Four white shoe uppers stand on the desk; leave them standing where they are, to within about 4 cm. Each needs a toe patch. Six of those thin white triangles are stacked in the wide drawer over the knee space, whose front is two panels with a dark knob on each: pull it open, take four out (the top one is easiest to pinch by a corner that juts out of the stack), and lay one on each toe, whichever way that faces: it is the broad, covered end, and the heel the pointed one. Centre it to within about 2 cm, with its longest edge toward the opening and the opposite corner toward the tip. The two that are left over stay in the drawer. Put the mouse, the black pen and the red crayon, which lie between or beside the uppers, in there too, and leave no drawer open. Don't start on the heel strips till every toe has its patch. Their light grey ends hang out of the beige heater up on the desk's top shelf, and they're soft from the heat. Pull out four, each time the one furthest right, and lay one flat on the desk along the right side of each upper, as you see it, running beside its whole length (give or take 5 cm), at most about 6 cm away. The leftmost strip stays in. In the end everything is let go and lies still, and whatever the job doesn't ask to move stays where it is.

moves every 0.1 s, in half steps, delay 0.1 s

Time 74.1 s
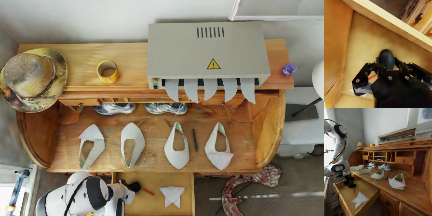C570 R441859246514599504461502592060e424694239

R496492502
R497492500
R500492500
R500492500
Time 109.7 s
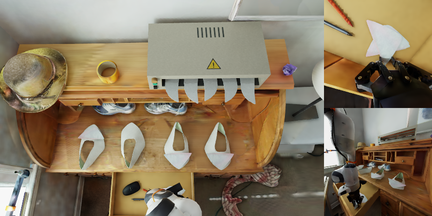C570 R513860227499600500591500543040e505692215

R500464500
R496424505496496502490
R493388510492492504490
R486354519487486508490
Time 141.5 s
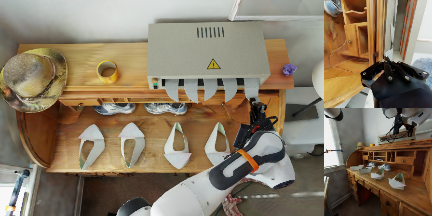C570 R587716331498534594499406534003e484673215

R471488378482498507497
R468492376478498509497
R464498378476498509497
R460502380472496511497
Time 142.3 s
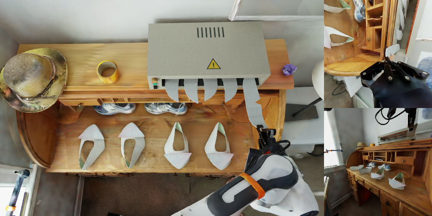C570 R589714302499555584497416555004e479663203

R482544434466498512497
R497560470470500510497
R508570509476500509497
R520576533477500508497
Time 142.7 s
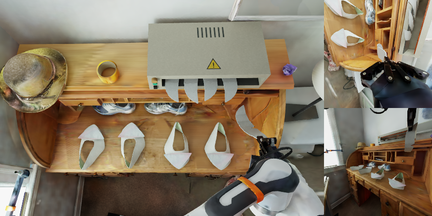C570 R589719294498565576499424565003e479663202

R528576546478500506497
R536572552480500507497
R536568555482500507497
R539566554484500508497
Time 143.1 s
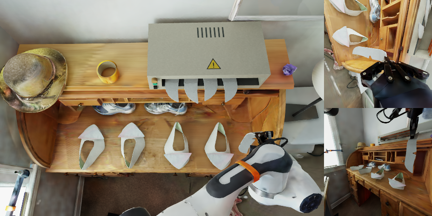C570 R593730301497572569498430572004e483669210

R539564554485502506497
R536564555487502508497
R532564557488502506497
R527562558488500506497
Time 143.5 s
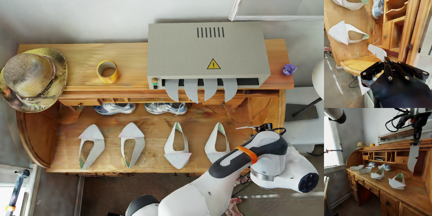C570 R598741309497576565499435576004e490680218

R523562560490500507497
R519562562490500507497
R514564561490502507497
R509566562491502506497
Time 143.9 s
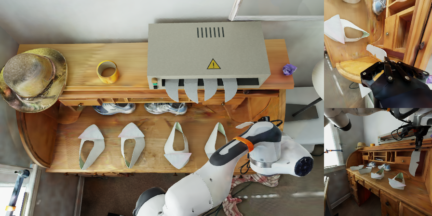C570 R601751318497579562499438579004e496691224

R504566561491502506497
R503566562492502504497
R504566538494502505497
R504568518495502504497
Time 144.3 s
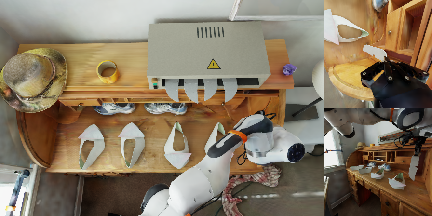C570 R601762327496581559499441581004e500702227

R505558476
R505544446
R501536426
R493532412498500503497
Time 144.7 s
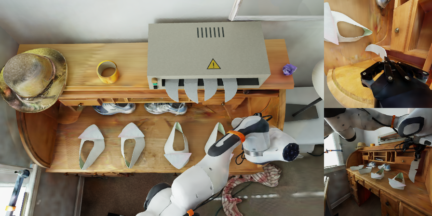C570 R603773326496582558500442582003e502707228

R484532405
R478530403496500502497
R474534405
R471538408495502504497
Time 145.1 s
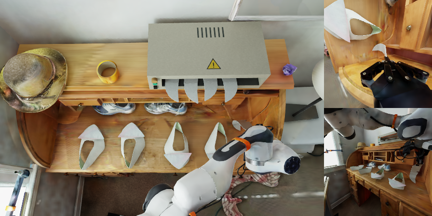C570 R606780314496582556500444583003e502704227

R468544413495502504497
R468548416493500502497
R470550420493500502497
R470552423494500501497
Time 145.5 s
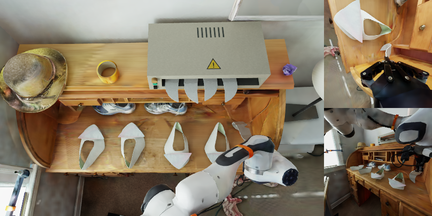C570 R605789303496584554500446584003e501701226

R472554427
R473556430496502502497
R475558434
R477562438496500502497
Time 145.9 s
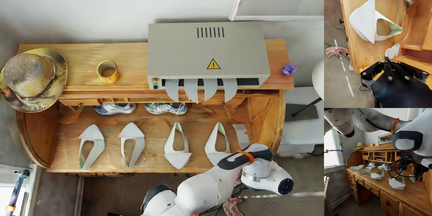C570 R604800293495585552501448585003e501701226

R480566443
R484568448
R487550460497500500497
R490544467
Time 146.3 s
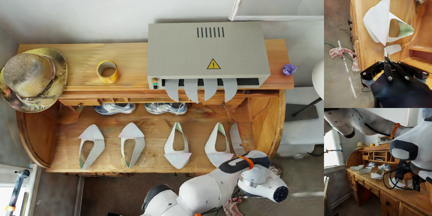C570 R603811286495586551501449586003e501702226

R492536474
R492532477
R492528477
R494518481
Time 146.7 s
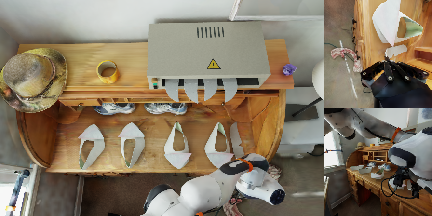C570 R602817283495586550501450587003e502705227

R495514484
R495510486
R494512488
R494512488
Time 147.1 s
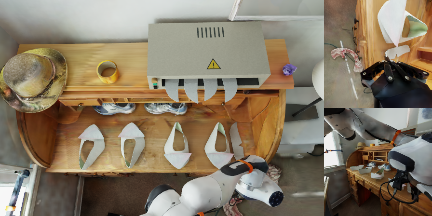C570 R602821281495586550501450587003e503706227

R495514486
R495514486
R496508489
R497502490
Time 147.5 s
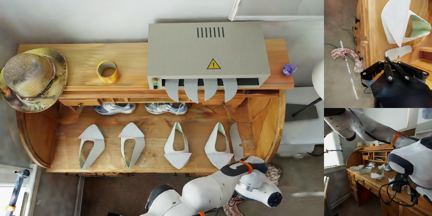C570 R602823280495586550501450587003e504708227

R496498492
R498496493
R498494493
R498494493
R498494493
R496494495
R494494495
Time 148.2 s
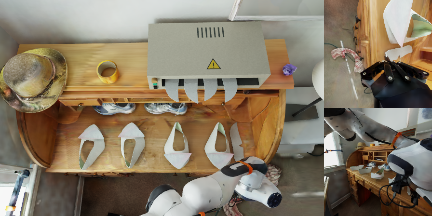C570 R602824280495586550501450587003e504708227

R494494495
R494494498
R494494498
R494494501
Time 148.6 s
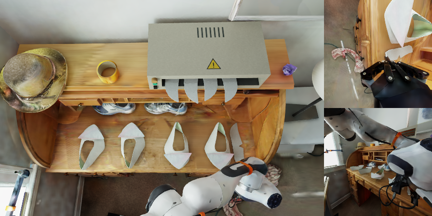C570 R602824279495586550501450587003e504708226

R494496501
R496498502
R496500502
hold
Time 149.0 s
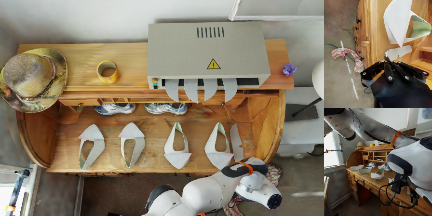C570 R602823279495586550501450586003e504707226

hold
hold
hold
hold
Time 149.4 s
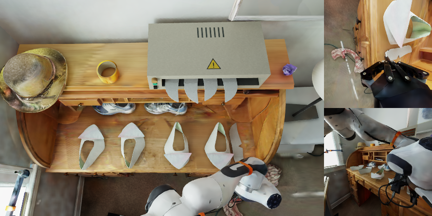C570 R601823279495586550501450586003e504707226

hold
R501500498498500499519
R502500497498500499519
R502498494498500499518
R501494488500500500508
